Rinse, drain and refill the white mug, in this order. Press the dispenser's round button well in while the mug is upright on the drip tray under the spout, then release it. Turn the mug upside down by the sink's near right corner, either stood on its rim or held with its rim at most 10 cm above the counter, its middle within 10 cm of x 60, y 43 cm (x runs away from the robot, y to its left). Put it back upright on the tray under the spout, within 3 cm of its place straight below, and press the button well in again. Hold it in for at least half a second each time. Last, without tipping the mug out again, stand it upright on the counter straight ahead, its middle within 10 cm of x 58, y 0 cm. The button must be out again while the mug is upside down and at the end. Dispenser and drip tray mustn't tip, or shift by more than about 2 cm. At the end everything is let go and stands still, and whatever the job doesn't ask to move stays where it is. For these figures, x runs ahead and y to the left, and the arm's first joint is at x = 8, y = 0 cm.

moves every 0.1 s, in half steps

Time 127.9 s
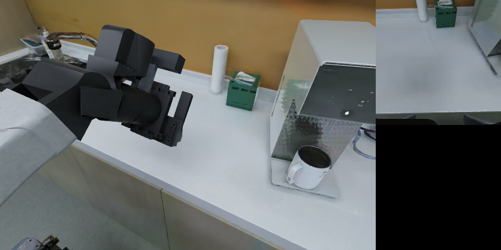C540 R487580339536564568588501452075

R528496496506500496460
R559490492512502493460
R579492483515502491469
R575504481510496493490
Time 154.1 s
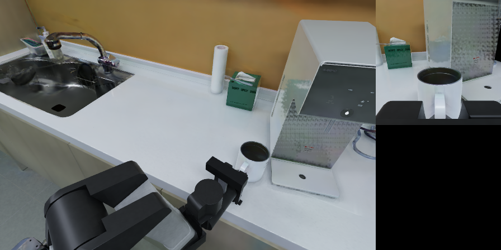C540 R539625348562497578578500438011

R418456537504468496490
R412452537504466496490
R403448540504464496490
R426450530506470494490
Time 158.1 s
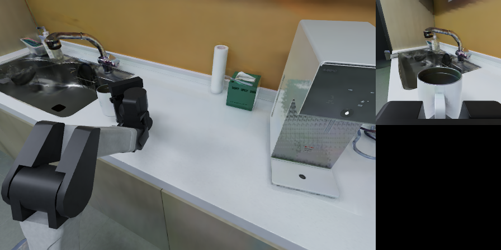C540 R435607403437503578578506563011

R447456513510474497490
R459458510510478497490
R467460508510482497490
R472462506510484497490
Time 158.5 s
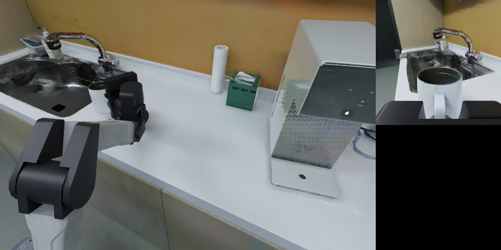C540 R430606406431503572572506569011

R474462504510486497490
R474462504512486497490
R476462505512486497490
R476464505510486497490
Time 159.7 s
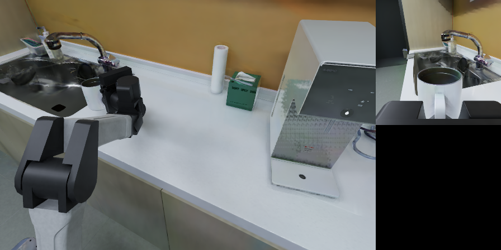C540 R425603408426502567567504574011

R496480498506498498490
R498486498
R498488498
R500488498
R502488498
R502488498
R502488498
R502490498
R502490498
R502490498
R500490498
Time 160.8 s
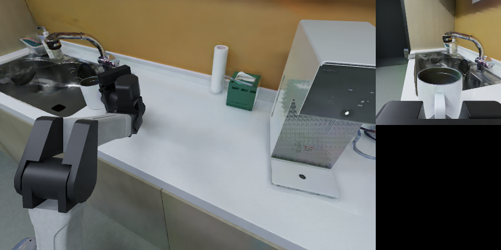C540 R424602408425502566566502575011

R502492498
R500494498
R502500500
R502504500
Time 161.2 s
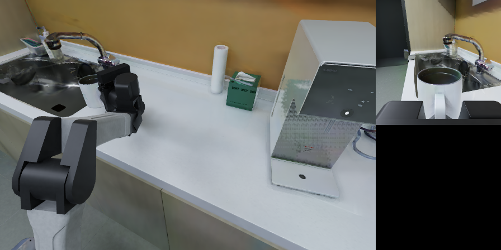C540 R424600407425501566566501575011

R500506500
R500506500
R500506500
R500506500460494526490
R500506498425490551490
R498504500395488572490
R504522502379488581490
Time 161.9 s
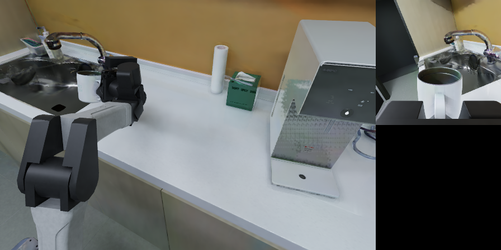C540 R422594407422503562559537572011

R506548500363488582490
R506558498355490583490
R502548498355492579490
R502536498357494577490
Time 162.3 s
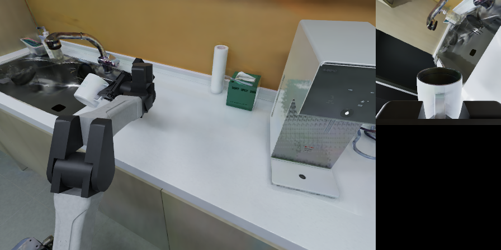C540 R422598407417512555531591526011

R504526498357498573490
R506526498355500571490
R508528500356504567490
R510532503354506565490
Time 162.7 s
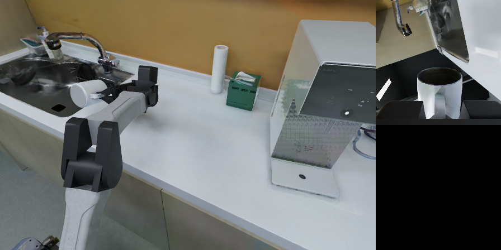C540 R421597406413520546499591458011

R512534505354508561490
R514532507354510557490
R513532509356514553490
R513530511359516549490
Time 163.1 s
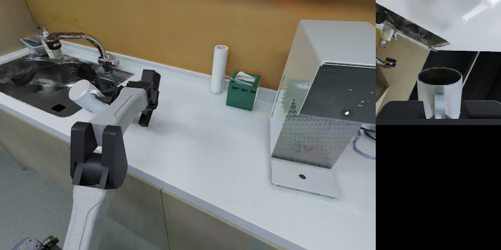C540 R421598405411529535476534409011

R513530513401512538490
R513532517446508525490
R511534513471502518490
R511534509479500515490
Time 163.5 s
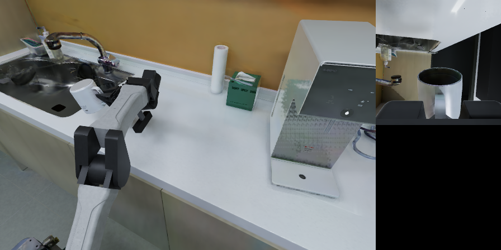C540 R422597406410530532469507405011

R510536505483498513490
R510538505485498513490
R510536505487498511490
R508522500492500507490
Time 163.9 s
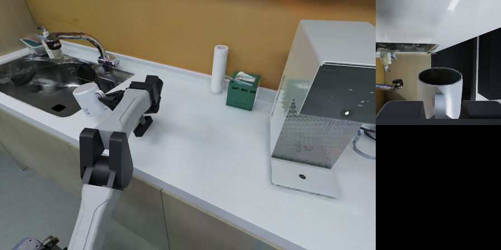C540 R423602407409529530469500405011

R504504498498500506490
R498492496
R496486494
R496480494
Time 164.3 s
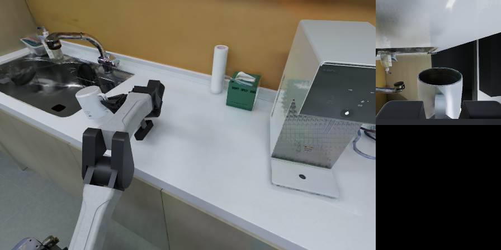C540 R423605407408527529469496405011

R496478494
R496478496
R498478496
R498482496
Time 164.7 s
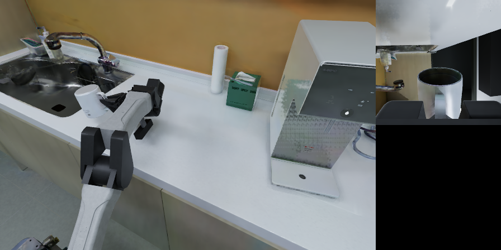C540 R423602406408526530469498405011

R498492498
hold
R498510502
R500510502
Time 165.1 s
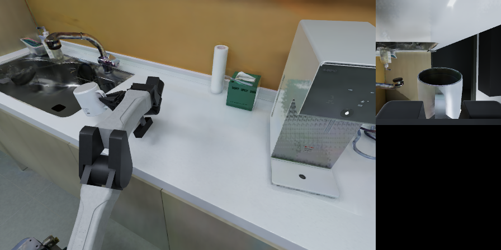C540 R423601406408526530469499405011

R500508502
R500508502
R500508502
R500508502
R500508502
R500508502541494488490
R502506502584490477490
R500504498610486467490
R499492490621486461490
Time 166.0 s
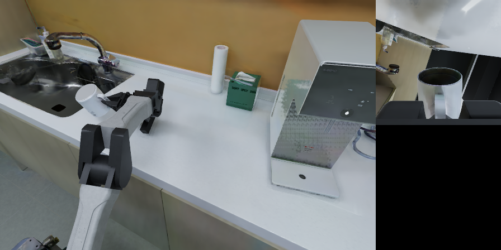C540 R423605408409522536475541412011

R497478488631488454490
R499474488633492450490
R499476490632494446490
R500484494630498444490
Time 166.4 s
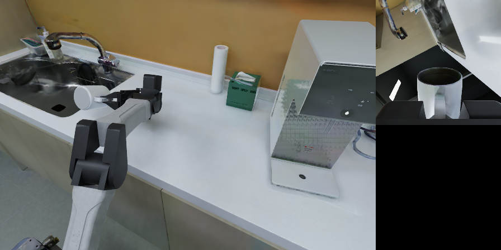C540 R423602407411514544497593463011

R502494500628502440490
R504500504628506436490
R505498508628510432490
R505496512629514428490
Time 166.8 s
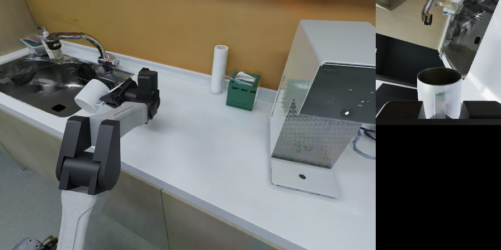C540 R424602405415508551526592529011

R530496500594524442490
R553496489561534460490
R565498486536536476490
R585500485523542481490
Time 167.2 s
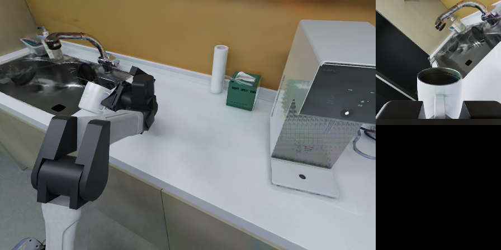C540 R428603400421506560546571554011

R597500484517546485490
R595496484517544485490
R591492484517544485490
R589494479517544485490
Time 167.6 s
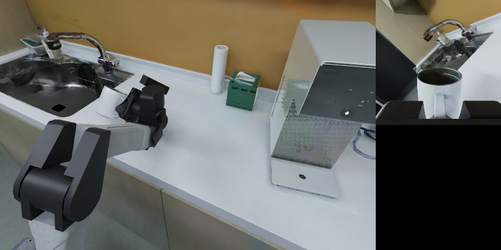C540 R441604394433506574560564549011

R587496479515542485490
R591496480515544485490
R596498478515546483490
R592498478513544485490
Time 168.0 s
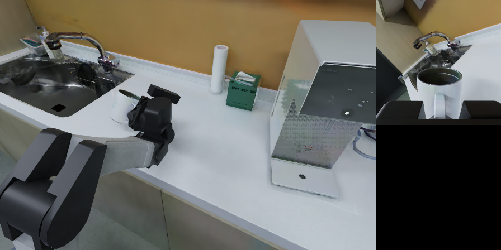C540 R453605388447504585571556542011

R594498478511544483490
R596498476511546483490
R594496476511544483490
R598496474511544481490
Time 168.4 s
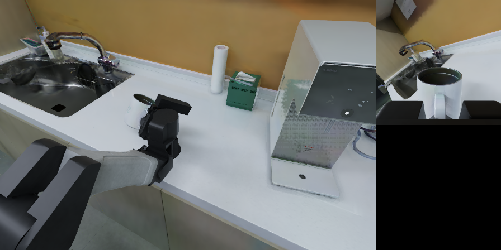C540 R465606382462504593581549531011

R600498472511546481490
R596498472509544481490
R598500470507544480490
R600500468507546480490
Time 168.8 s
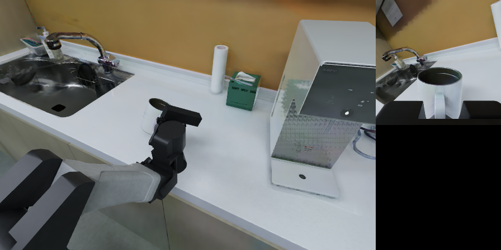C540 R477607376479503598589542518011

R596498470507544480490
R598498468507546478490
R600498464505546478490
R598500464505544480490
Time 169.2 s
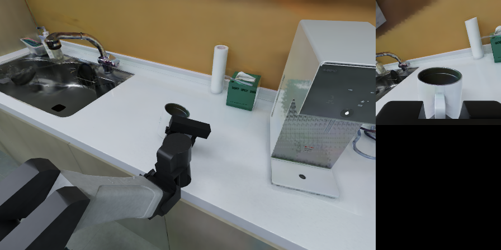C540 R489608370496502600594534503011

R603498462503546478490
R603500460503546478490
R597498460501544478490
R599498458501546478490
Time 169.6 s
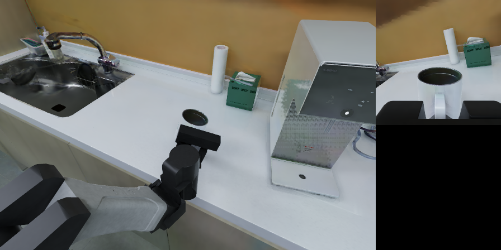C540 R501609364513501599596525487011

R601496456501546478490
R599496456499544480490
R601498454497546480490
R603500450497548478490
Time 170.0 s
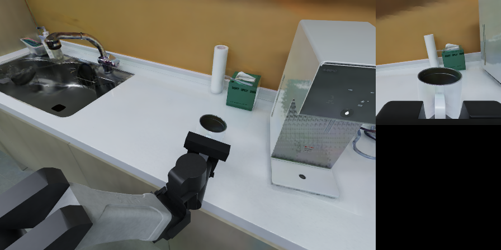C540 R513610358530499596594517471011

R597502454497546480490
R601508452495546480490
R605516450493548482490
R601522452491546485490
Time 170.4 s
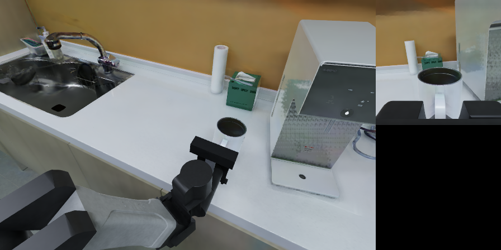C540 R525608351545495589589507455011

R605528452491548489490
R611522453495548492490
R615514453497550490490
R623504457499550490490
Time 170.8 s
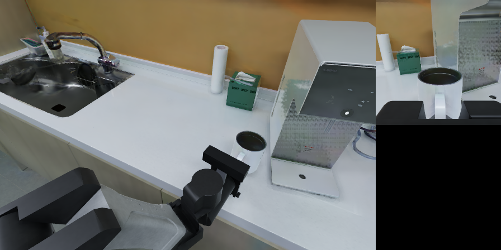C540 R536614345560498580580503440011

R625494462501550490490
R627490462503550490490
R596490468503540490490
R598494476502540492490
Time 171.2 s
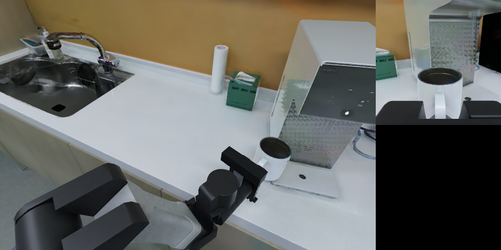C540 R550615341572497569569502428011

R603498486502540492490
R613498491502540492490
R591500486500536494490
R579502487500528496490
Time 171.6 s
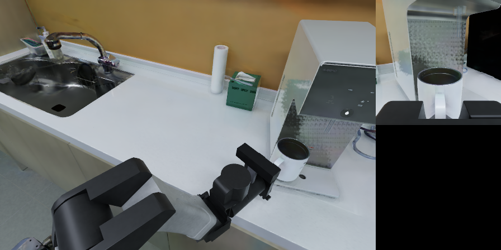C540 R561615342580495560560501420011

R573504488500522496490
R571508492500518496490
R563512492498516498490
R557510491498514498490
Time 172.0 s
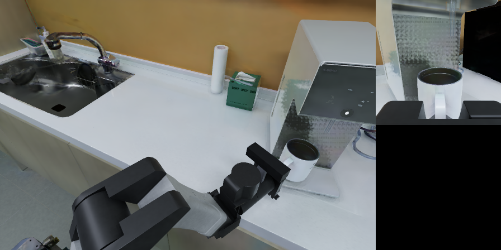C540 R567617343581495558558501419011

R547504491500512498490
R539506490500512496490
R533512490500512496490
R533518492500512498490
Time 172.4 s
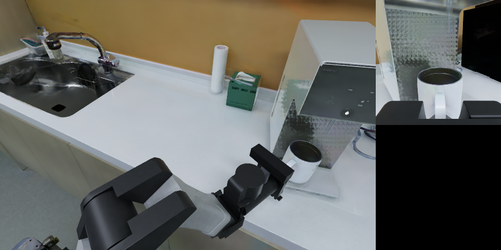C540 R569618343582495557557501418011

R531518492500512496490
R531512492500510496490
R529508492500510496490
R529508492500510498490
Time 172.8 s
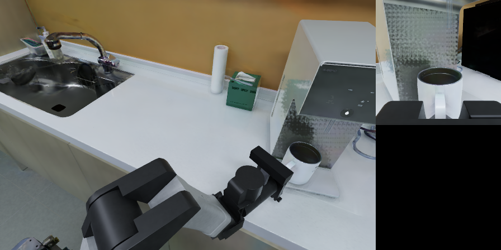C540 R569620343582495557557501418011

R529508490500512498490
R529508490500512498490
R529508490500512498490
R529508490500512498490
R523508489498510498490
R515506487498508500490
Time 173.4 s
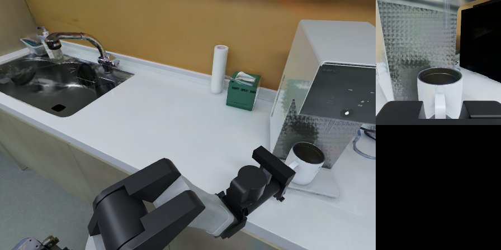C540 R572620343583493555555500417011

R509506491498506500490
R504506494
R502506498
R500506500
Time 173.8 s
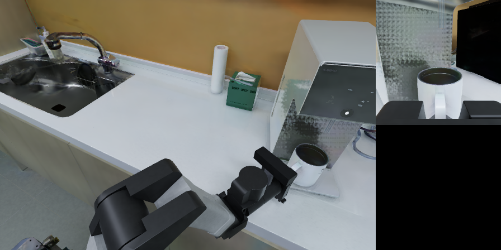C540 R573620342584493553553500415011

R498504502
R498504502
R498504500
R498504502
R498504502
R498504502
R498504502
R500504500
R500504500
R498504502
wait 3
R500504500500500500519
R500504500500500500519
R498504500500500500518
hold
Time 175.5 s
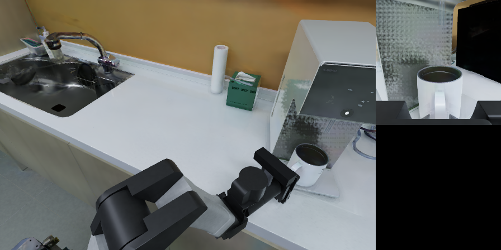C540 R573621342584493553553500415029

hold
hold
R481492489
R463484478
